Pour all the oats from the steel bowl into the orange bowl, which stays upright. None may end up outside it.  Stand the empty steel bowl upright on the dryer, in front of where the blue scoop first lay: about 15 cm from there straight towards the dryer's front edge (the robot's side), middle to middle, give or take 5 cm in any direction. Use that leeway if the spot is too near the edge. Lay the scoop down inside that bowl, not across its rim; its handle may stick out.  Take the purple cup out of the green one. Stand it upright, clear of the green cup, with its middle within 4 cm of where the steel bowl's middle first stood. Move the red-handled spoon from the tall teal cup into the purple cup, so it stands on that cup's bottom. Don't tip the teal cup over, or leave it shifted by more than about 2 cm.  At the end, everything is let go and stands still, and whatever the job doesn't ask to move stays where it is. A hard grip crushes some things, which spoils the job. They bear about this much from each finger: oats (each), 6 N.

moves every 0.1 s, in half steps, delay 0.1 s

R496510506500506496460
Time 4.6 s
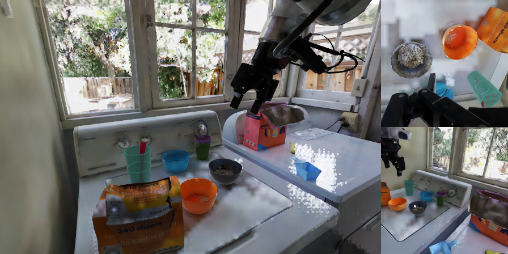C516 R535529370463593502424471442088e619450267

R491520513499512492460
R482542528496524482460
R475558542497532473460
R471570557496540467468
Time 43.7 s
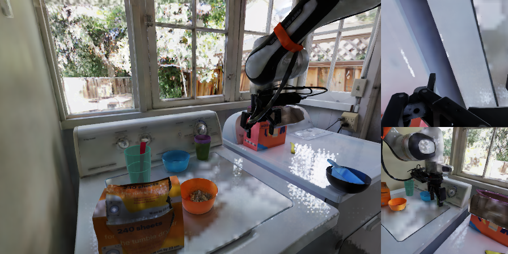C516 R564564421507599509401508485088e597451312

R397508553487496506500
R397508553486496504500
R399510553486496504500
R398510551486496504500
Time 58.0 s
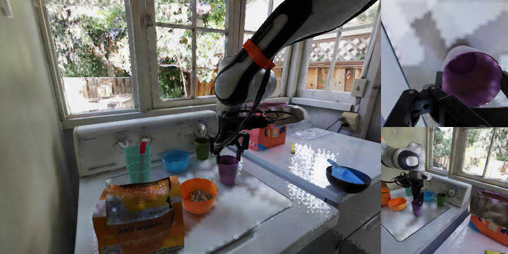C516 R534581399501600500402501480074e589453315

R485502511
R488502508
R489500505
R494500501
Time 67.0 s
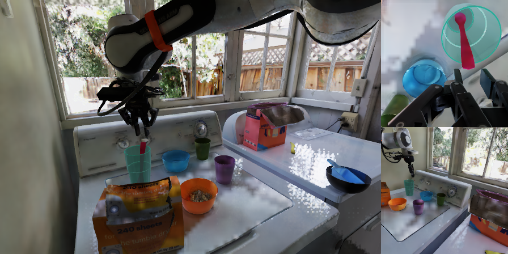C516 R459554403504598517402500521031e558475328

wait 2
R495514504498494501500
R493524508498490501500
R491526509499488503500
R489530509499488503500
R485532511500488504500
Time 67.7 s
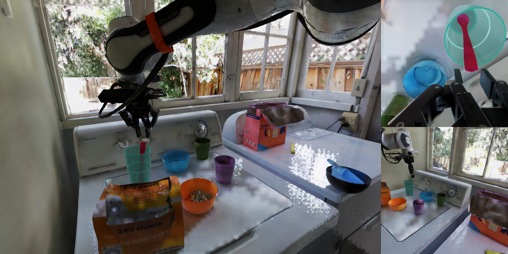C516 R460557403504598517402501518031e558475328

R485532511499488503500
R484532514502490504500
R484526514502492504500
R484524514502492504500
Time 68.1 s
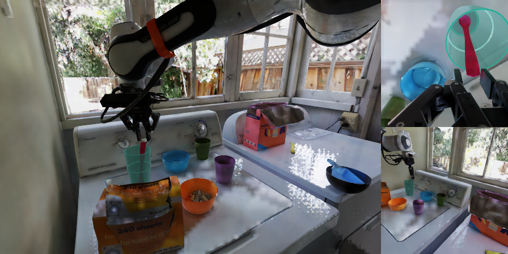C516 R460560403504599516401501516031e558475329

R487524515501492502500
R487522515501494502500
R485518516502494504500
R485516516502494504500
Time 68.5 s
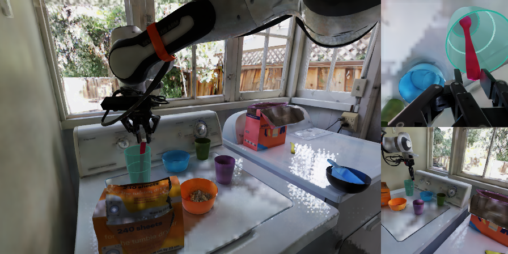C516 R460561403504599516401501516031e558476329

R485512516502494504500
R487510515502494504500
R486510513502494504500
R488510512
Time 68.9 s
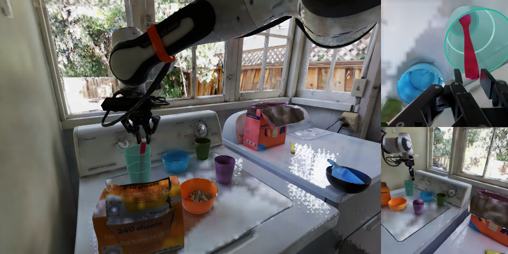C516 R459562404502599517401500514031e558476330

R491508509
R494504507
R495498504
R495494504
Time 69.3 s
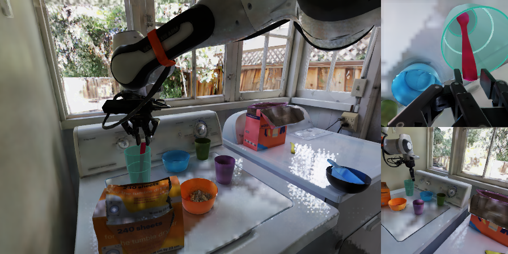C516 R459563404502599516401500513031e558477330

R497494503
hold
hold
hold
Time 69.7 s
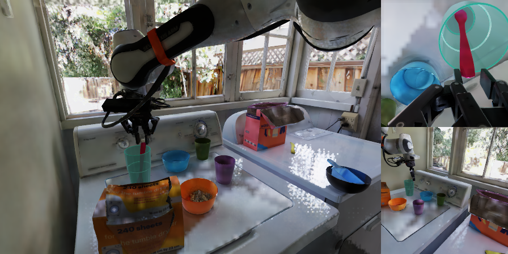C516 R458563405501599517401499513031e558477330

hold
hold
hold
hold
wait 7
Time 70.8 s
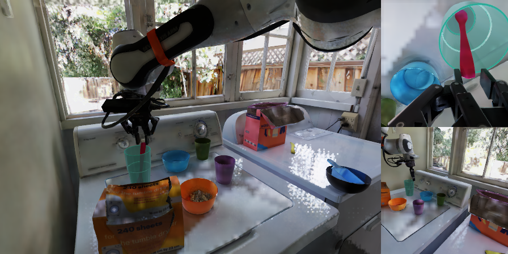C516 R458563405502599517401499513031e557477330

hold
R500502500
R500504500
R500504500500502500469
R500504500500502500469
R500502500500502500473
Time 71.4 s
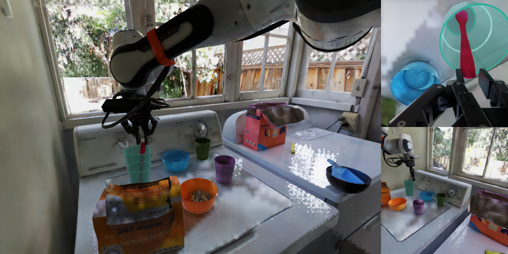C516 R458563405502599517401500513018e557477330

R500502500502502499482
R500502500502502499486
R500502500500502500486
R500502500500502500486
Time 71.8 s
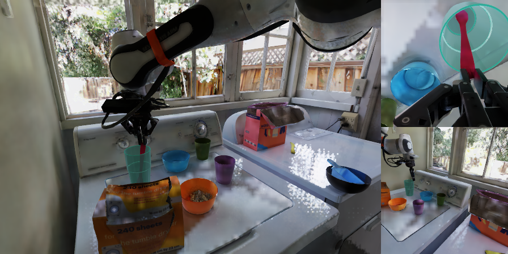C516 R458563405502598517401500513014e557477330

hold
hold
hold
hold
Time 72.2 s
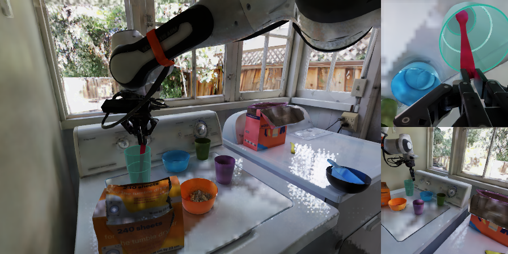C516 R458563405502598517401500514014e557477330

R500482500
R500460500
R499420498
R498386496503498501490
R500360491506498499490
R502344486510498498490
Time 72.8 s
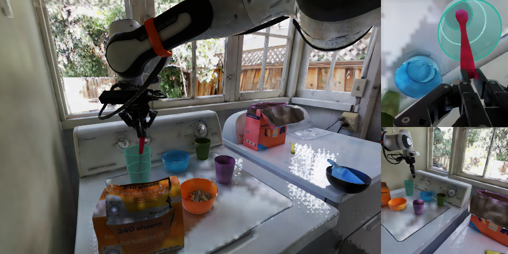C516 R457549405503598520401500515014e557476328

R504342485512496497490
R505344487514496498490
R516366493513496499490
R526388499510496498490
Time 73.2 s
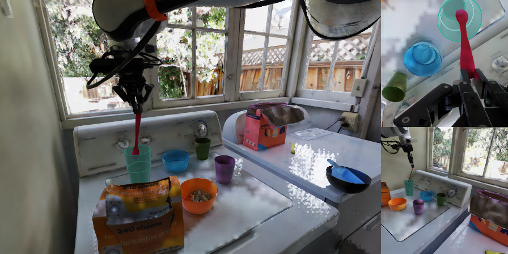C516 R457529403503597525401499516014e558472324

R556434507505494498490
R580468512501492497490
R582492511498492496490
R594508508495490498490
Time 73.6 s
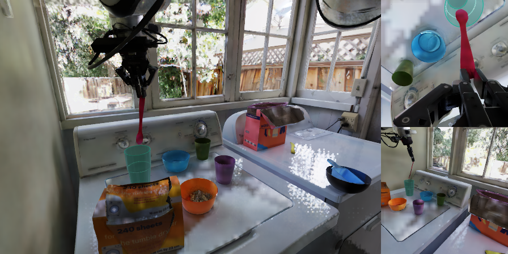C516 R464521406505596527401501517014e561468322

R596514503495490502490
R598516499494488505490
R604518497494488505490
R609516494494488505490
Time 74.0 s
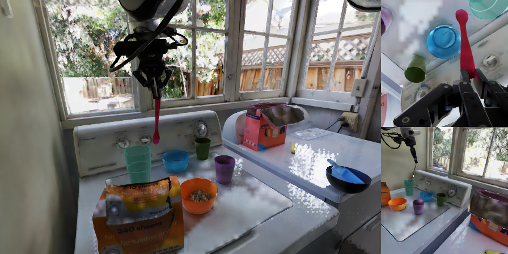C516 R476523409506597525401502515014e568463320

R607516493494488505490
R606518491494490507490
R606518491494490507490
R602518493494490507490
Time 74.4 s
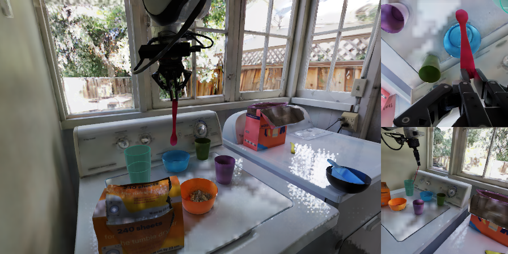C516 R491526412506597523401503513014e576457316

R602518493494488507490
R602518493495488509490
R599518495495490509490
R599520495495490509490
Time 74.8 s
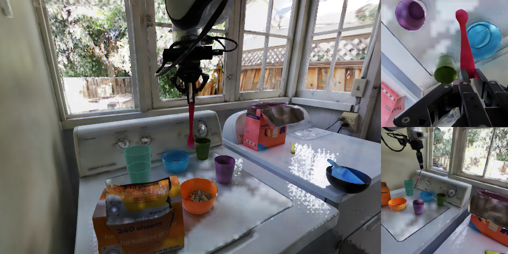C516 R505529414506598519401504511014e583454312

R599522495495490509490
R594524495495490509490
R585526494495492509490
R574526493498492510490
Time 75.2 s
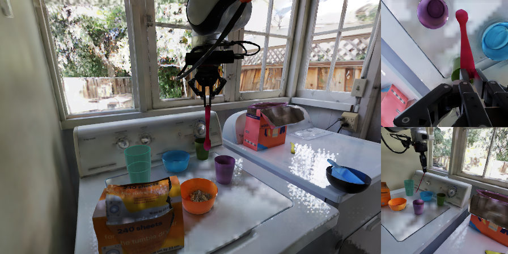C516 R520532416505599516401504510014e587451309

R560524492498492510490
R549520491500492509490
R538514492500492509490
R526508490500494509490
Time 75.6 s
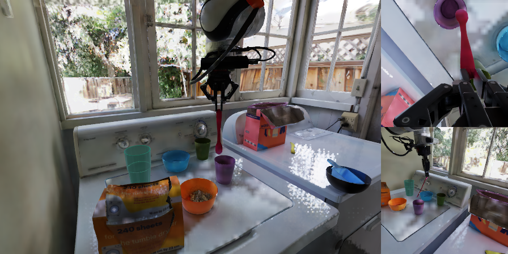C516 R528536416505599514400504509014e590450308

R519506489500494509490
R516506491501494508490
R516508493501494508490
R519508494501494508490
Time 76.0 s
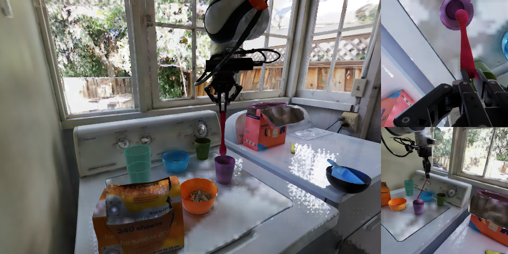C516 R531538416505599513400504509014e591450308

R519508494502494510490
R517506494502494510490
R512502492502494510490
R507498490501494508490
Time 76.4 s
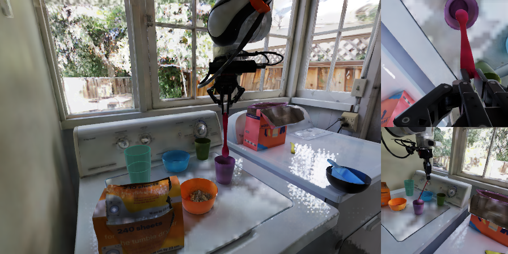C516 R533539417505599512400504508014e591450308

R502496490501494508490
R502496490501496508490
R502496490501496508490
R503496492503496507490
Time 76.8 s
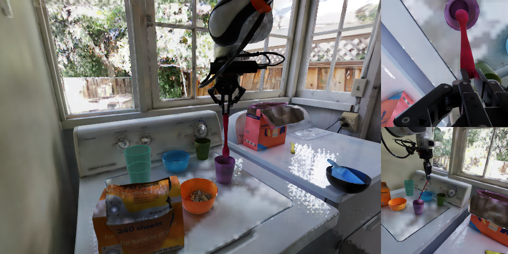C516 R533539416503599512400502508014e591450307

R504498494502496505490
R502500495
R498502496
R496502500
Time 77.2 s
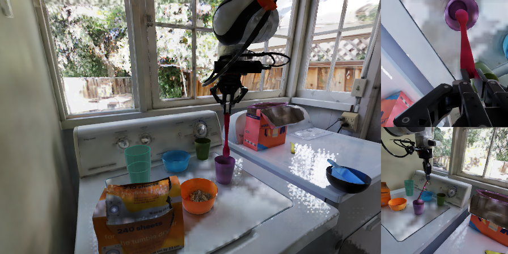C516 R534538415500599513400500506014e593449305

R494502501
R495500502
R497500503
R500500504
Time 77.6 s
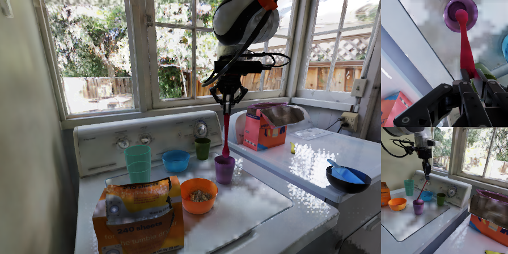C516 R533538415500599513400500505014e593449304

R500500504
R498500505
R497500503
R497500503
R497500503
R497500503
R497500503
R497500503
hold
